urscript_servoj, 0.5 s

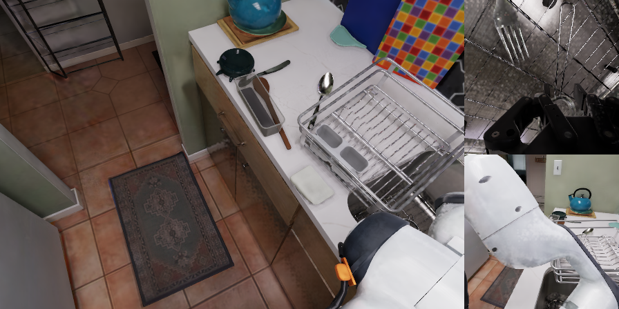R joints -40 41 -19 -107 53 132 -70, 388 -476 63, 30 23 -93, 38 86 34, 40. Camera 138 52 999, 53 1 -85, 0 -100 0
servoj([-0.6900, 0.7185, -0.3237, -1.8589, 0.9173, 2.3069, -1.2191])
rq_move(139)

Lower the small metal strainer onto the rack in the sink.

servoj([-0.6836, 0.6800, -0.3429, -1.8760, 0.8920, 2.2811, -1.2042])
